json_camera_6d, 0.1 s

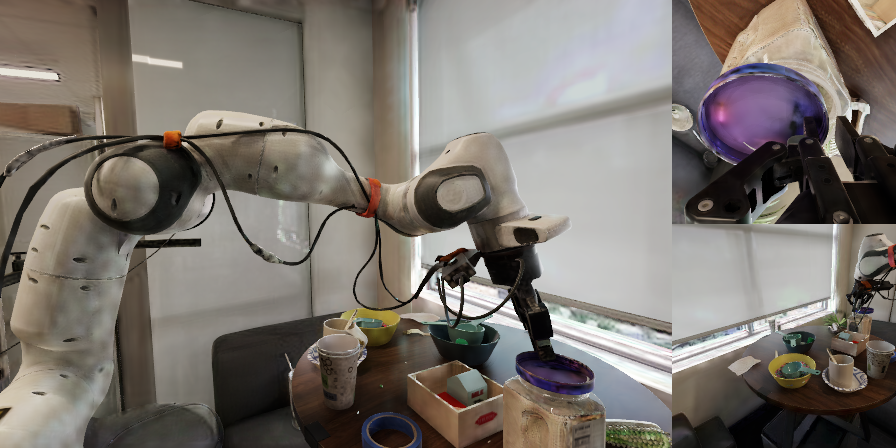R 319 193 508, 31 95 -3, 29 -6 95, 21. Camera 402, -2 -100 -6
{"arm": {"position": [0.319, 0.193, 0.508], "rotation": [-0.903, 0.311, 0.295, 0.291, -0.062, 0.955], "gripper": 0.021}}

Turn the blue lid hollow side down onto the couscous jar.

{"arm": {"position": [0.320, 0.189, 0.507], "rotation": [-0.901, 0.313, 0.301, 0.299, -0.054, 0.953], "gripper": 0.020}}
